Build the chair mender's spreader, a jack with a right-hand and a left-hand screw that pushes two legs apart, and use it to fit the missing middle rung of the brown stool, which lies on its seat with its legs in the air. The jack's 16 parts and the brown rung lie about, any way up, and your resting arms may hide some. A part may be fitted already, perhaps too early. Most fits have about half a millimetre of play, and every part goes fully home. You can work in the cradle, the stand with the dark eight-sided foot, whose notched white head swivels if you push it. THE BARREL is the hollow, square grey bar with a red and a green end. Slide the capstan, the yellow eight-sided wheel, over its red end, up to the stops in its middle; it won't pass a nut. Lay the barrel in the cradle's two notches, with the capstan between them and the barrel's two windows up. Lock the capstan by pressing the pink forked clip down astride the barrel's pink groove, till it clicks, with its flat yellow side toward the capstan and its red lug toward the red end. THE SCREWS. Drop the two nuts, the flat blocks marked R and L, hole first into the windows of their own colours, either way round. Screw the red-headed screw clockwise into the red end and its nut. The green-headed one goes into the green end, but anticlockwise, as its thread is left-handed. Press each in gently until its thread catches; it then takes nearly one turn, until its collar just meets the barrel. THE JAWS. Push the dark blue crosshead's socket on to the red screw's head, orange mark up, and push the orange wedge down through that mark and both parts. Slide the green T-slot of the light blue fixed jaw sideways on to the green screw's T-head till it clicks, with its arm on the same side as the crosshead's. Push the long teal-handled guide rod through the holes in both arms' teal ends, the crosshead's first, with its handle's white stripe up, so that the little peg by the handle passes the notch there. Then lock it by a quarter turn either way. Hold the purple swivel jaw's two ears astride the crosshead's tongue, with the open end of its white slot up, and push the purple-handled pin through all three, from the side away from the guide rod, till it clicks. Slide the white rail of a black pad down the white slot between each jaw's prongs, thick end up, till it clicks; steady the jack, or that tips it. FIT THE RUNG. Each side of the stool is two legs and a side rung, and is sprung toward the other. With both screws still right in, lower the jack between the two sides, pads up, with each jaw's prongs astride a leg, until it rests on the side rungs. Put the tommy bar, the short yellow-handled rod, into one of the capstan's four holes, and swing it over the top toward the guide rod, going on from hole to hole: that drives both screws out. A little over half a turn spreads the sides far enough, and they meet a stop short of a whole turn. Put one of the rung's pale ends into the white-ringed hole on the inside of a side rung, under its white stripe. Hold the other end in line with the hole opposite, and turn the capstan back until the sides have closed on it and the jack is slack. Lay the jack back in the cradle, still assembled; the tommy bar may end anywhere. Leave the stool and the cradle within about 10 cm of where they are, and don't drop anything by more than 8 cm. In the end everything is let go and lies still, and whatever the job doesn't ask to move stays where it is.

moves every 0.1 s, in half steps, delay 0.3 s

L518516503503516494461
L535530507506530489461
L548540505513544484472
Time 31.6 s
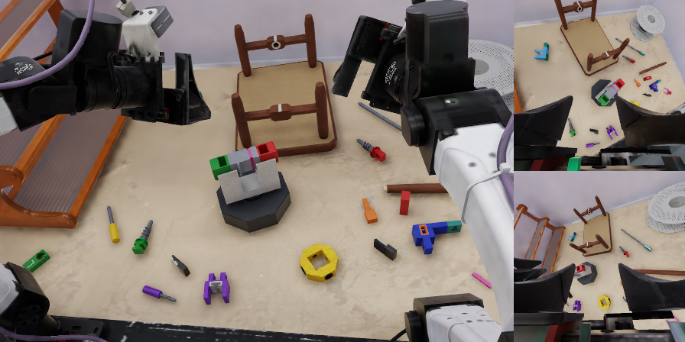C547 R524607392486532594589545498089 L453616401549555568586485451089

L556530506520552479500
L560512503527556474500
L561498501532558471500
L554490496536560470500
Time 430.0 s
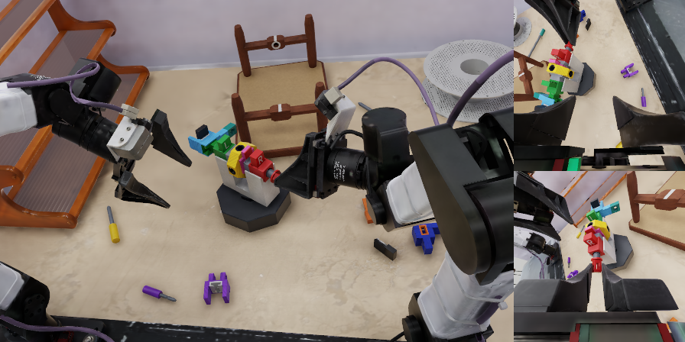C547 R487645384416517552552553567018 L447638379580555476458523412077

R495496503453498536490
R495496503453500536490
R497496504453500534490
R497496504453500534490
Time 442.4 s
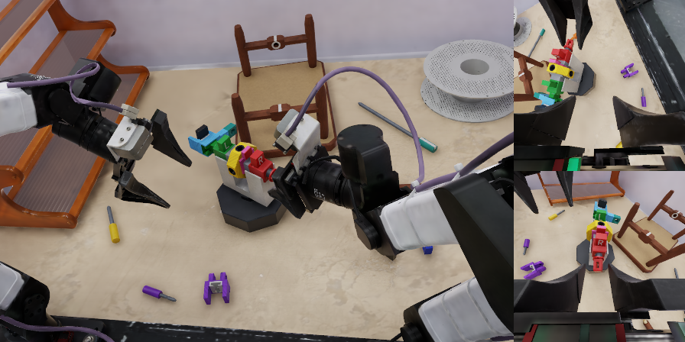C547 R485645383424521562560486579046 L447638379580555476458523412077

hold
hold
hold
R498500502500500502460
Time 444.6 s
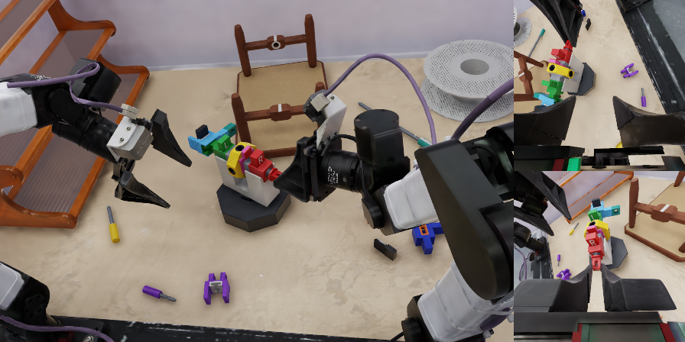C547 R486645384418519554557537573017 L447638379580555476458523412077

R502498500450498540490
R500498500448498539490
R500496500448500537490
R500496500448500537490
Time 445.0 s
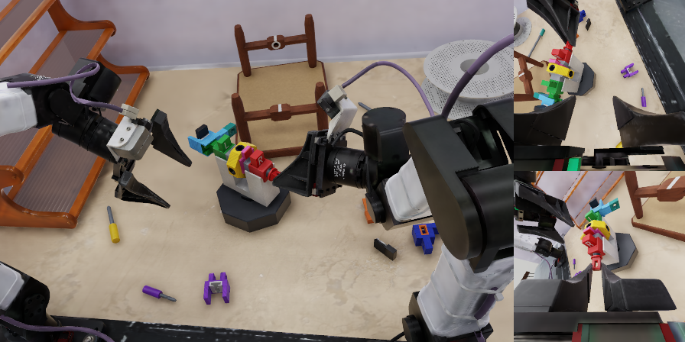C547 R486645384415516550548562562017 L447638379580555476458523412077

R502498502448500537490
R499498504450500538490
R497498506450498538490
R497498504450498538490
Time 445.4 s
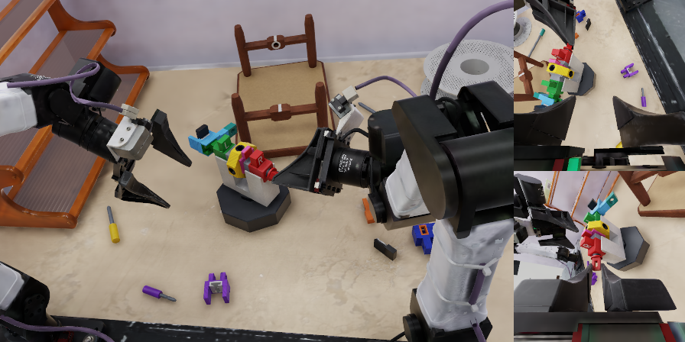C547 R486645384413512548536582545017 L447638379580555476458523412077

R501498504448500537490
R501496504462500528490
R501496504474500518490
R501496504486500510490
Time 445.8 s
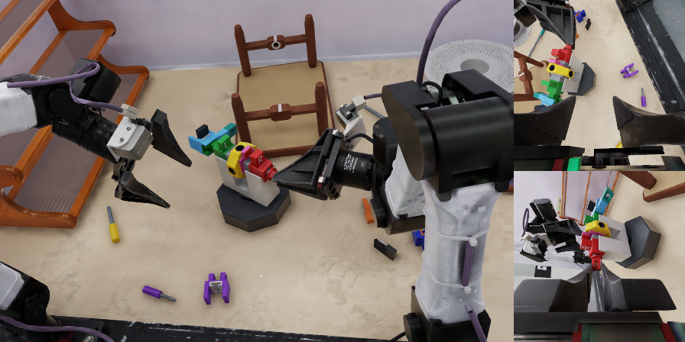C547 R486645384411507545520595525017 L447638379580555476458523412077

R501498504493500505490
R500500500500500500490
R500500500500500500490
hold
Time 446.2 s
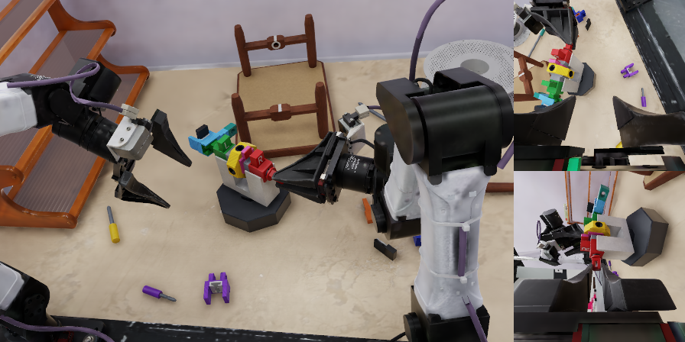C547 R486645384411504544511599512017 L447638379580555476458523412077

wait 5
R500500500500500500530
R500500500500500500530
R500500500500500500527
hold
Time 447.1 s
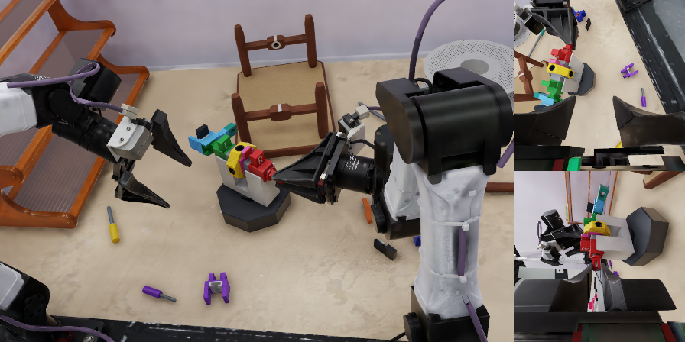C547 R486645384411504544511599512017 L447638379580555476458523412077

hold
hold
hold
hold
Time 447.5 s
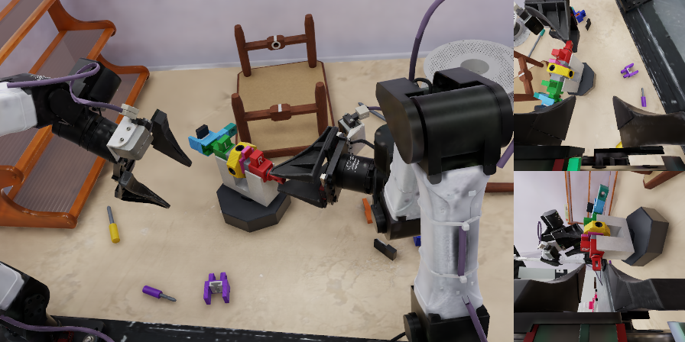C547 R486645384411504544511599512045 L447638379580555476458523412077

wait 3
R518500493
R535500486
R549498478
R554498469
R546482482516498491500
R539466497530496479500
R530460505542494469500
R523466510545494466500
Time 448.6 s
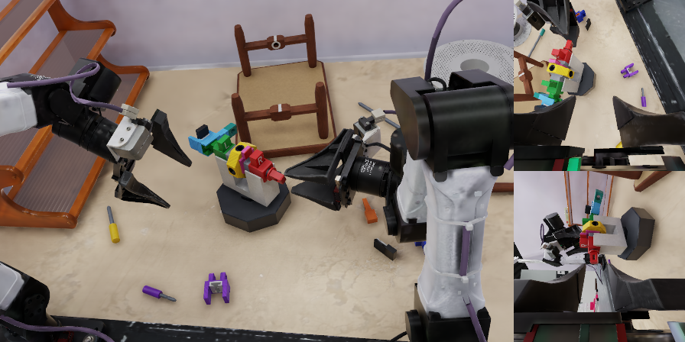C547 R492646383412505547511599509045 L447638379580555476458523412077

R513484504539496464495
R506500499533496463495
R505500497535498464500
R502494500539500463500
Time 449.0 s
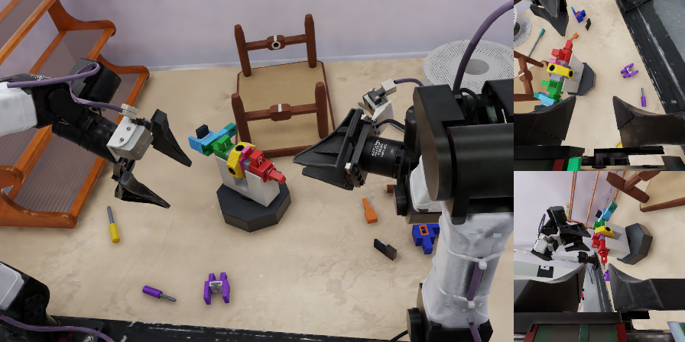C547 R496638385412505548523592532045 L447638379580555476458523412077

R500494502541502463500
R496494501541502463500
R492494501541502463500
R493494503544504461500
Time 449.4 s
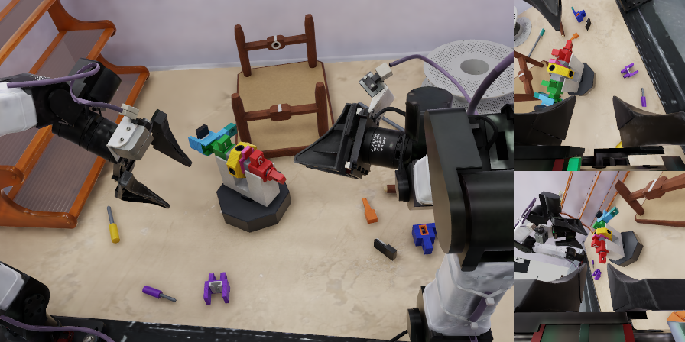C547 R497635384413510548536579549041 L447638379580555476458523412077

R491494502544504461500
R491494502544504461500
R489494502544504461500
R489494502546504462500
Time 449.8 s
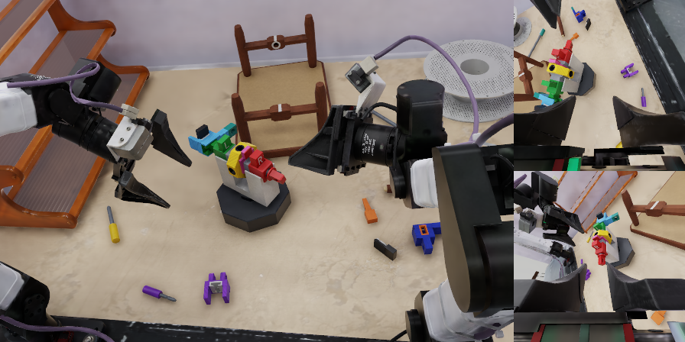C547 R495633383415513551547560564041 L447638379580555476458523412077

R487496502546506462500
R487498502548506462500
R487508502546506462500
R488516500544508461500
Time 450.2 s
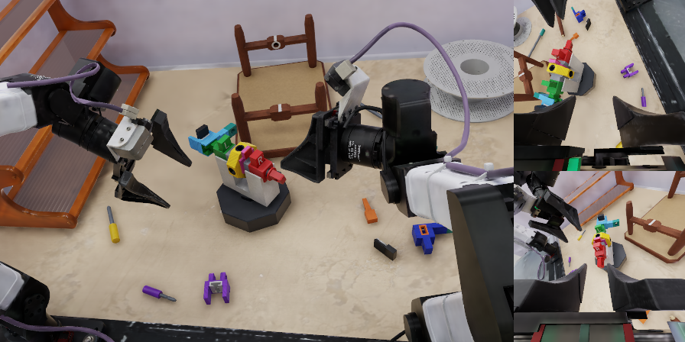C547 R492631382417515553555536575041 L447638379580555476458523412077

R496524501530508469500
R500530502523508474500
R505528505518510479500
R500530500515508482500
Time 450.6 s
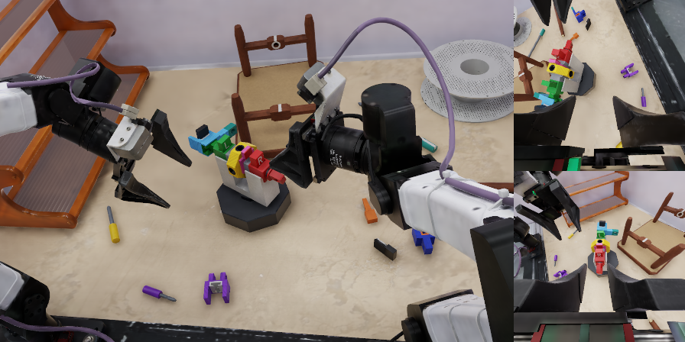C547 R487629382419515557558508581041 L447638379580555476458523412077

R496524499517506485500
R496518501519504485500
R495514503519504487500
R499510504514504490500
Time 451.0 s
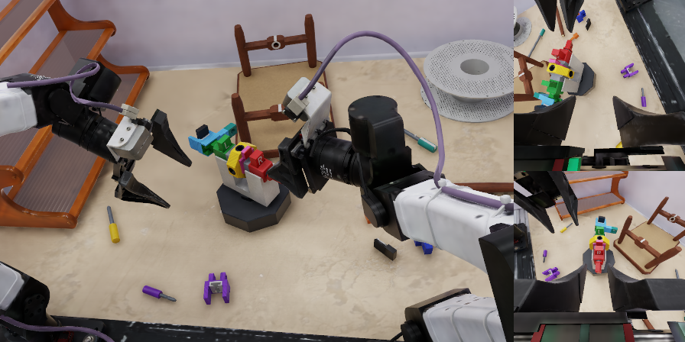C547 R486633381422518560560496580041 L447638379580555476458523412077

R501510504509504494500
R505508505505504495500
R504510503
R504510501
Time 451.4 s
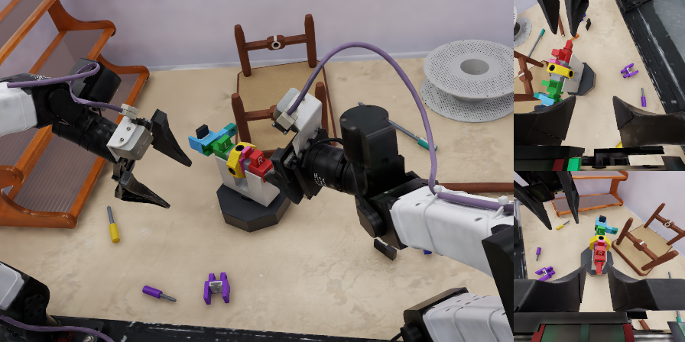C547 R485634381423517561560488579041 L447638379580555476458523412077

R502510500
R502510498
R500508498
hold
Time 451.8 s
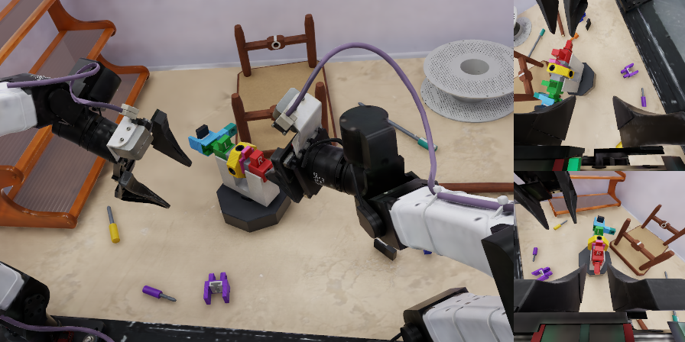C547 R485634382424517562561486578041 L447638379580555476458523412077

hold
hold
hold
hold
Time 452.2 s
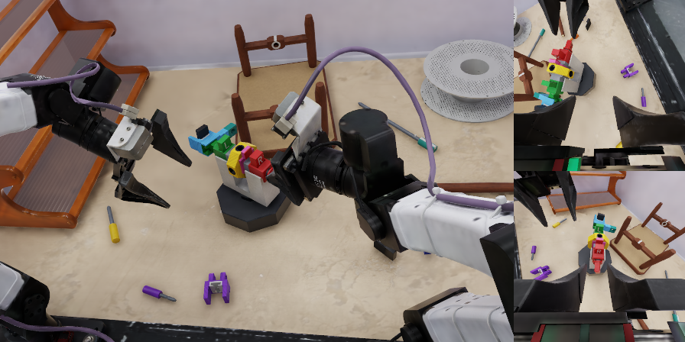C547 R485635382424518563561485578041 L447638379580555476458523412077

R497514506500502500500
R496526509498504500500
R496536511498506500500
R498522510500506500500
R498508510504504503500
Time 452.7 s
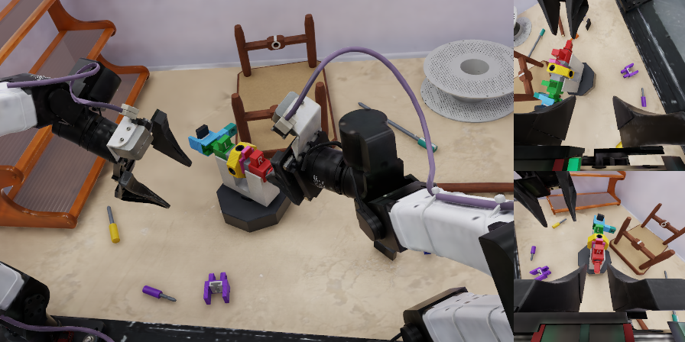C547 R485636382424518563561485578041 L447638379580555476458523412077

R498500512506504503500
R496504511
R496510509
R497510508
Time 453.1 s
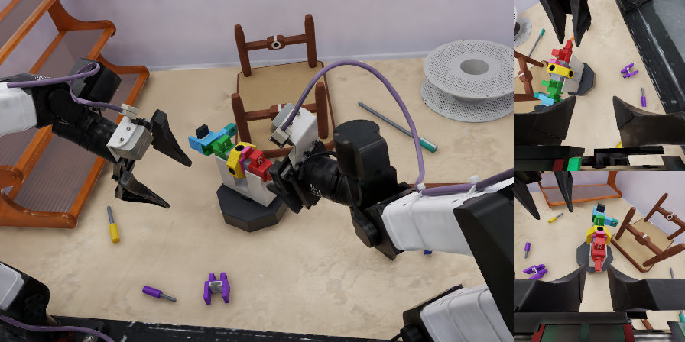C547 R485642383426520564562485577041 L447638379580555476458523412077

R496508509
R497504508
R497498506
R498492502
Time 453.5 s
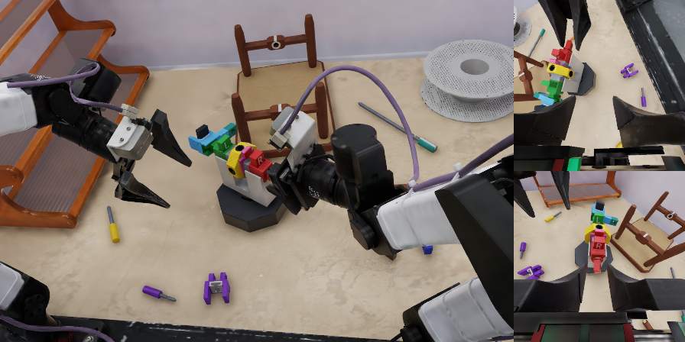C547 R484644384426520564563485577041 L447638379580555476458523412077

R498492502
R500496500
hold
hold
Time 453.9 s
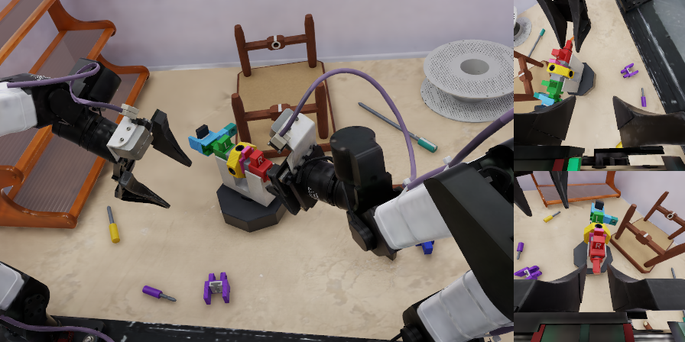C547 R484645385426520565563485576041 L447638379580555476458523412077

hold
hold
R500500500498500502460
R500500500498500502460
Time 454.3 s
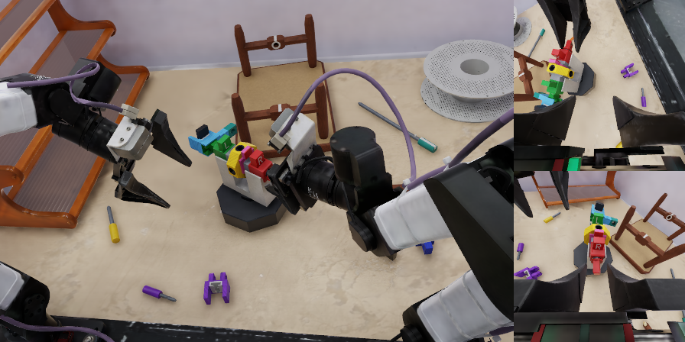C547 R484644385426519565563484576041 L447638379580555476458523412077

R500500500498500502474
R500500500500500500488
R500500500500500500488
R500500500500500500488
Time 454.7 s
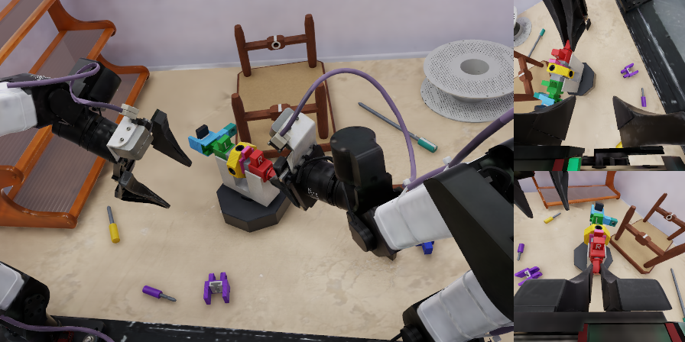C547 R484644385426519565563485576014 L447638379580555476458523412077

R504500501486500510490
R506500503474500520490
R504500501462500530490
R500500502457500533490
R493500505453498536490
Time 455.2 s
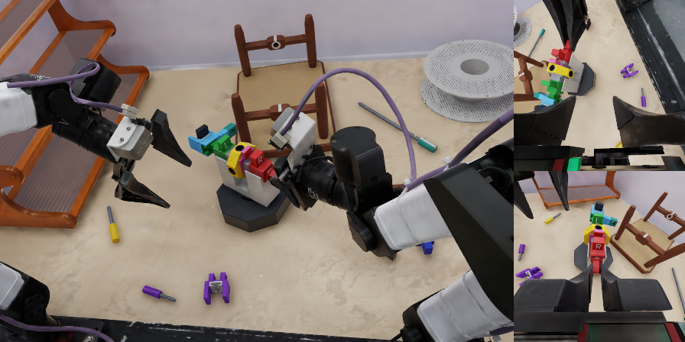C547 R484644385426519565564488576014 L447638379580555476458523412077

R493500507453498536490
R495500507450498538490
R495500503450498538490
R495500503451498536490
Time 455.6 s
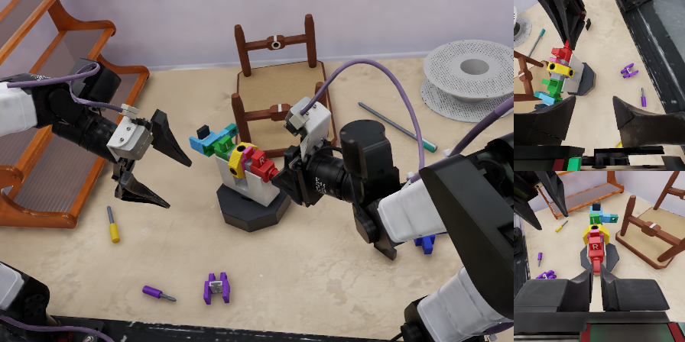C547 R485645385423519562564512576012 L447638379580555476458523412077

R496500501451498536490
R495500503453498536490
R493500505452498538490
R493500507452500538490
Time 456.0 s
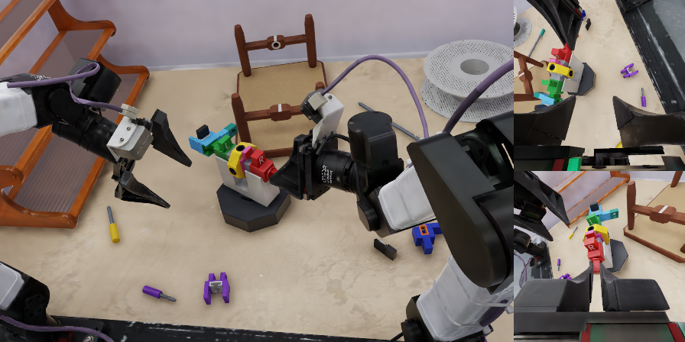C547 R484645385420518557559539570012 L447638379580555476458523412077

R493498507450500538490
R493498505451498536490
R493498505451498536490
R493498505453498536490
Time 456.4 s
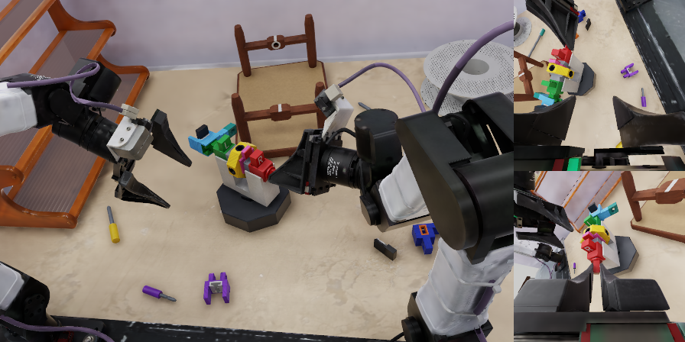C547 R484645386417515554550564559012 L447638379580555476458523412077

R495498505453498536490
R495498505452498538490
R495498505450498538490
R495498505450498538490
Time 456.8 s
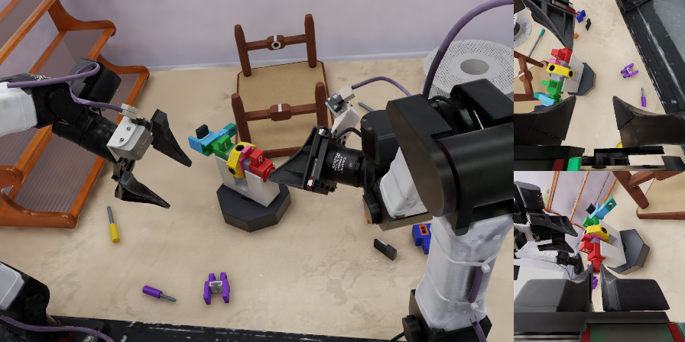C547 R484645386415512551537583543012 L447638379580555476458523412077

R497498508451500536490
R497498508465500526490
R497498506479500516490
R497498508488498508490
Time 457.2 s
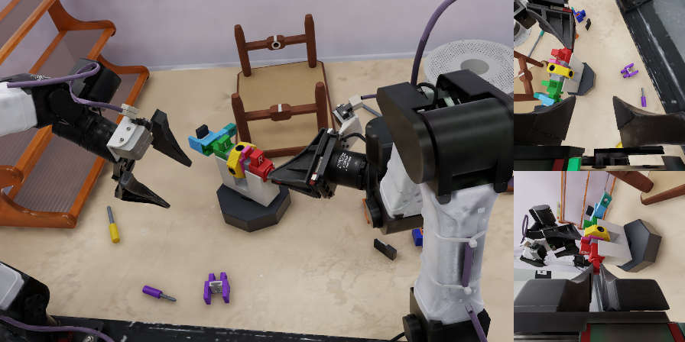C547 R484645386413508548521595522012 L447638379580555476458523412077

R497498508495498503490
R500500500500500500490
R500500500500500500490
hold
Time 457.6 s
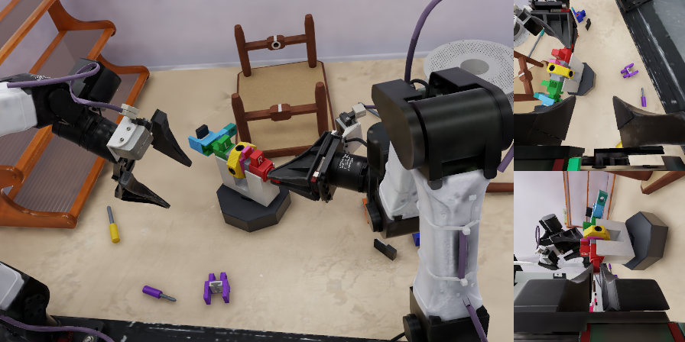C547 R484645386412506548512599511012 L447638379580555476458523412077

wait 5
R500500500500500500530
R500500500500500500530
R500500500500500500527
hold
hold
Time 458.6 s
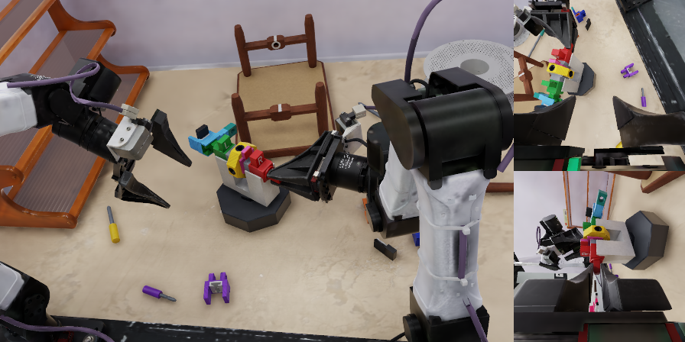C547 R484645386412506548512599510026 L447638379580555476458523412077

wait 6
R509502485
R516502470
R521504453
R524500445
R540488459509502483500
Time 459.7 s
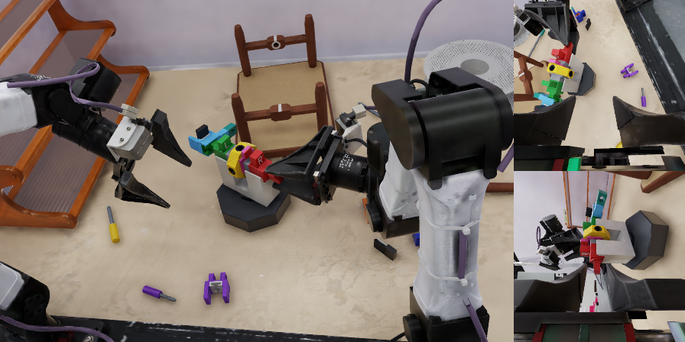C547 R484645385412506548512599509040 L447638379580555476458523412077

R554480471512504468500
R568482482513504454500
R571508477502504443500
R574546475487504441512
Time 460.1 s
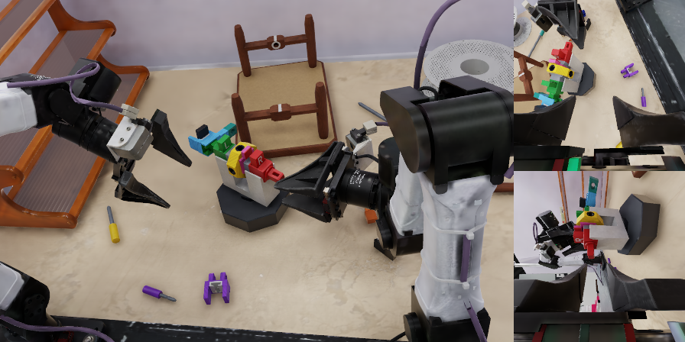C547 R488647379414510550515599507040 L447638379580555476458523412077

R579566470477504437512
R588560465480506433509
R592552464486506430500
R590552462488506431500
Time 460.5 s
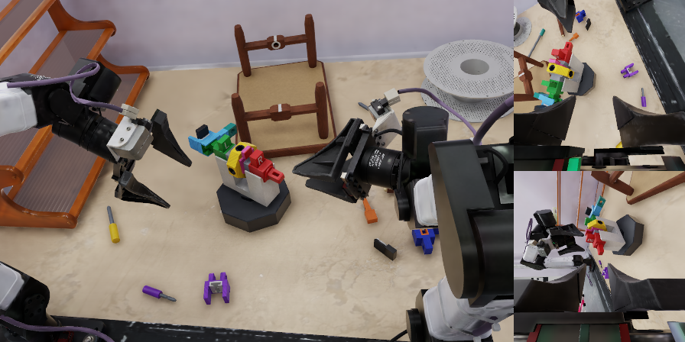C547 R498641380420521556536592517047 L447638379580555476458523412077

R587554457488504433500
R583554458488504435500
R584546465490504435500
R585538469494504436500
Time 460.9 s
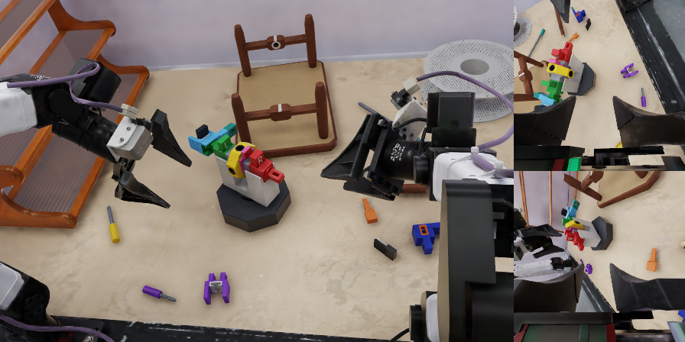C547 R511644379434544561562577512052 L447638379580555476458523412077

R588534474497506436500
R590534474499506437500
R590532476499506437500
R584534475499506439500
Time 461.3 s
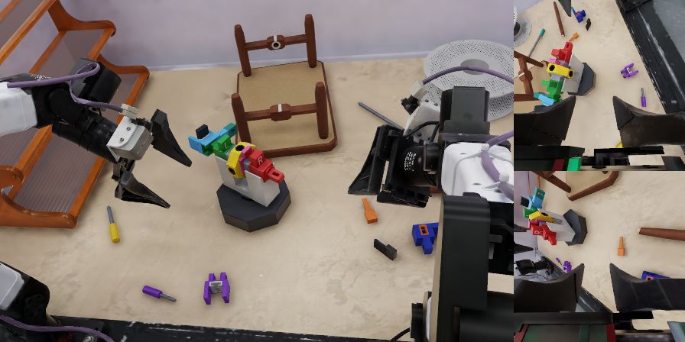C547 R522651375452563561582556507052 L447638379580555476458523412077

R574536473496506444500
R562536473494506454500
R548536470495504462500
R536532472496502469500
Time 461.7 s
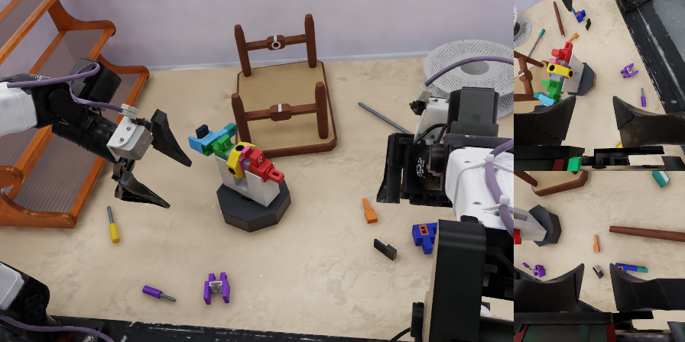C547 R534654374473572564595531504052 L447638379580555476458523412077

R527528474499502473500
R522520482500502478500
R517518485502500480500
R515518486499498482500
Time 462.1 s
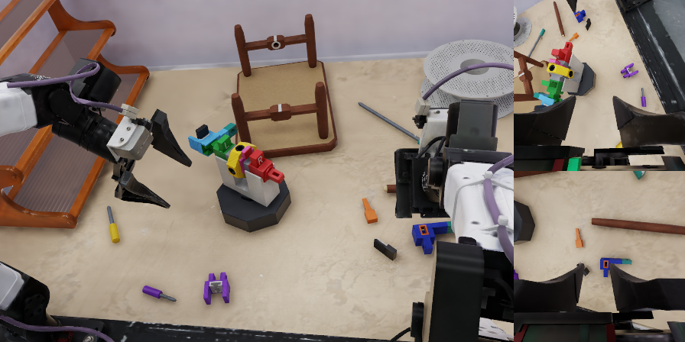C547 R540659370488576563599515501052 L447638379580555476458523412077

R515518486499498482500
R512514488501498484500
R508510491500498488500
R505506495501498492500
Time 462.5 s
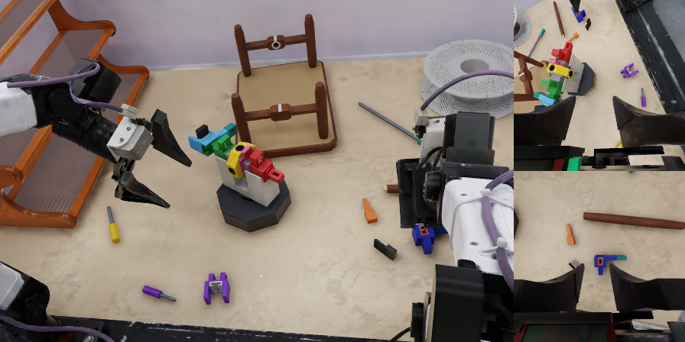C547 R543661368495577564600507500052 L447638379580555476458523412077

R503504496499498494500
R503506496
R501506496
R501506496
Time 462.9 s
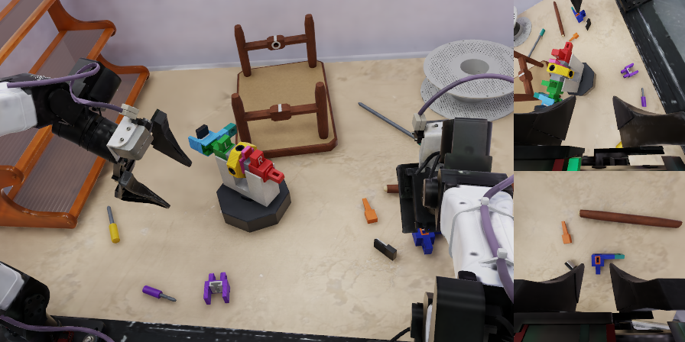C547 R544662367498577564600503499052 L447638379580555476458523412077

R500504498
hold
hold
hold
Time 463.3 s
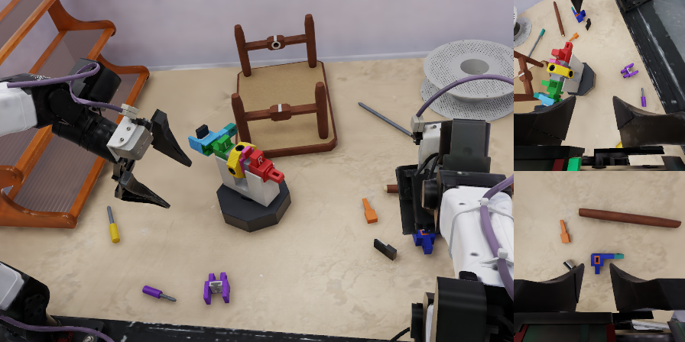C547 R544662367499577563600501500052 L447638379580555476458523412077

hold
R498514500
R498528500500500498500
R498530500
R502528502
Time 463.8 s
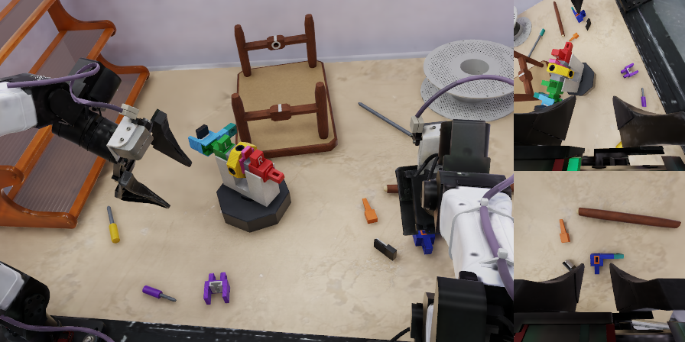C547 R544662367499577564600501500052 L447638379580555476458523412077

R505520507
R503520507
R503520505
R503518505
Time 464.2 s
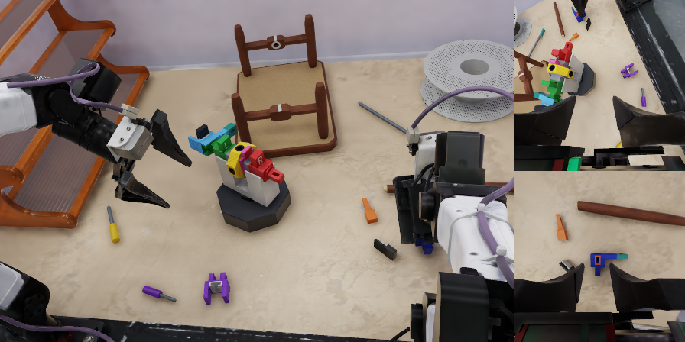C547 R543667366499578563600500501052 L447638379580555476458523412077

R501518504
R501516504
R501510504
R501504504
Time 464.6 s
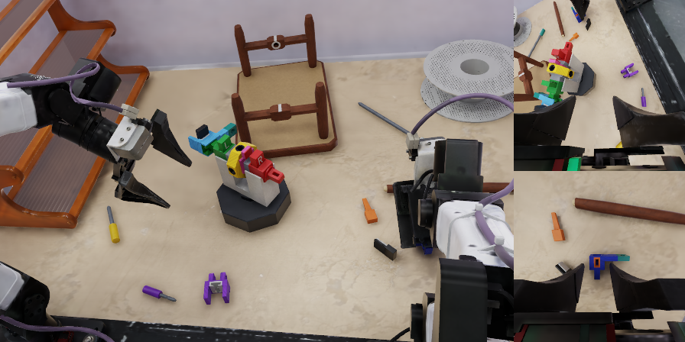C547 R544670366500577563600499501052 L447638379580555476458523412077

hold
hold
hold
hold
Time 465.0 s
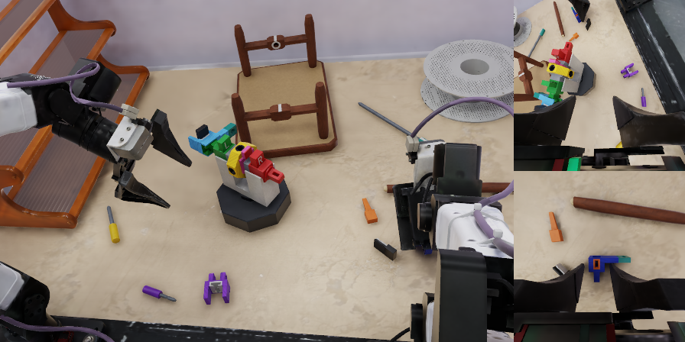C547 R544671367500577564600499501052 L447638379580555476458523412077

hold
hold
R500500500500502500464
R500500500500502500464
